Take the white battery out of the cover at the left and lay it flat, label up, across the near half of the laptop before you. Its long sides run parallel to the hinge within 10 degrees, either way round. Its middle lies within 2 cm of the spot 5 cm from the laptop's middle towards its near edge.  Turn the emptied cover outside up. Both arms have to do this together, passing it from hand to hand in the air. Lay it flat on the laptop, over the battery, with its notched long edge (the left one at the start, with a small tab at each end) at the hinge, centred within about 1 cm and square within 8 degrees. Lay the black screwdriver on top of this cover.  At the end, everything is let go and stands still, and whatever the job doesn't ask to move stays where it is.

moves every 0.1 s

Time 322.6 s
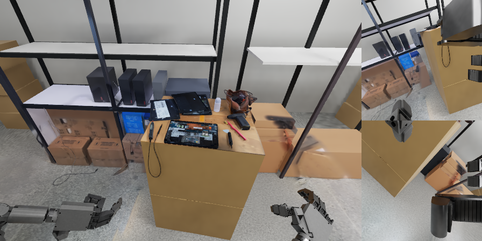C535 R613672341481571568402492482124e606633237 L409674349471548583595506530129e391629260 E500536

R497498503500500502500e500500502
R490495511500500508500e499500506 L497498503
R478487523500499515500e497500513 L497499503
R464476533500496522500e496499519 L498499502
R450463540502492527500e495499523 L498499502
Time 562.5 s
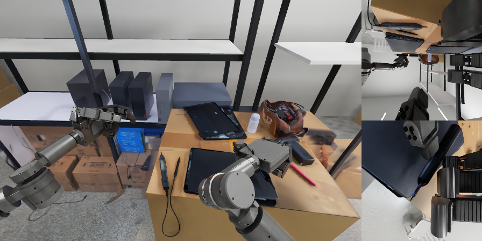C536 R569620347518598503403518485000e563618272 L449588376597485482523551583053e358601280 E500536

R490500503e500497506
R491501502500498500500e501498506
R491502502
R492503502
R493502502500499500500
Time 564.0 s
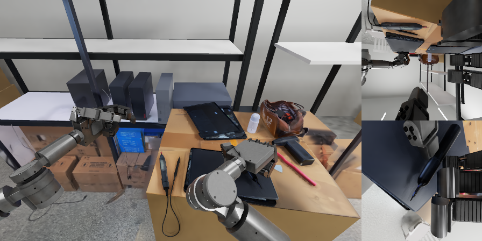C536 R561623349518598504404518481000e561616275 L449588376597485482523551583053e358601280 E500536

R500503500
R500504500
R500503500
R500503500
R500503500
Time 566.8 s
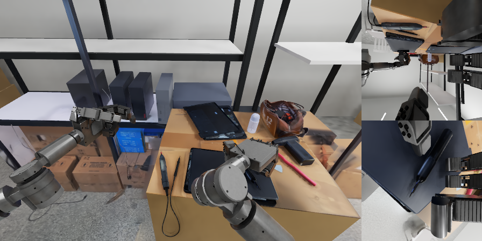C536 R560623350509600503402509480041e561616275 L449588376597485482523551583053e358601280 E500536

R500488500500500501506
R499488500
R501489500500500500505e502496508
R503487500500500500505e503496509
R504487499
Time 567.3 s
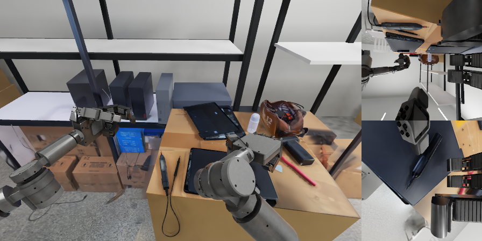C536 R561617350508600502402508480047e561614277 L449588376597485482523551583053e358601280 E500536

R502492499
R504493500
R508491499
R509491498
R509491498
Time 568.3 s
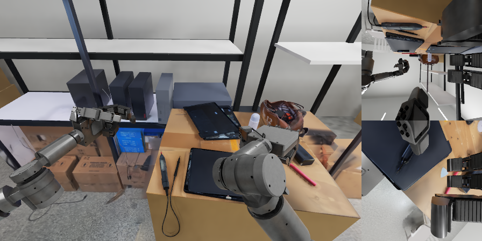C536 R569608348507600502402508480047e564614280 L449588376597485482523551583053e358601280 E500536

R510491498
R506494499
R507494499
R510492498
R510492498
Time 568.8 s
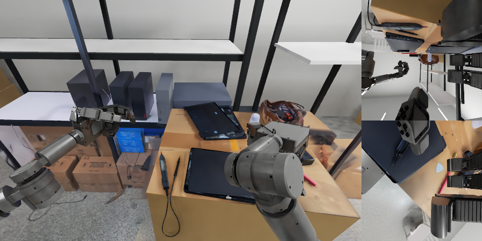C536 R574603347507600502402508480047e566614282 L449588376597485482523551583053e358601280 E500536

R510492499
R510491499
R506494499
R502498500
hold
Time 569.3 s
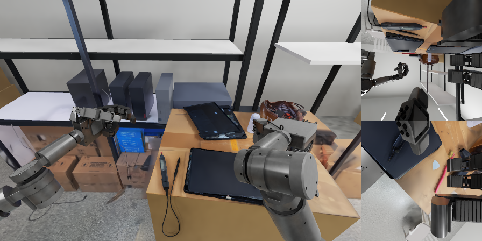C536 R577600347507600503402508479047e567613283 L449588376597485482523551583053e358601280 E500536

hold
hold
hold
hold
hold
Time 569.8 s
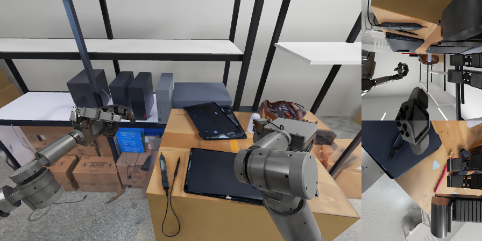C536 R577600347508600503402508479047e567613283 L449588376597485482523551583053e358601280 E500536

hold
hold
hold
hold
hold
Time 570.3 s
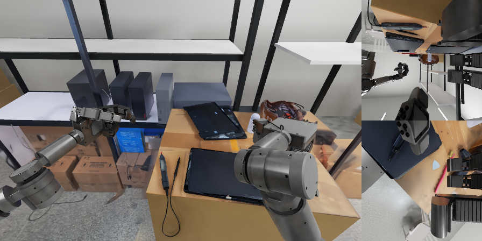C536 R577600347508600503402508479047e567613283 L449588376597485482523551583053e358601280 E500536

done
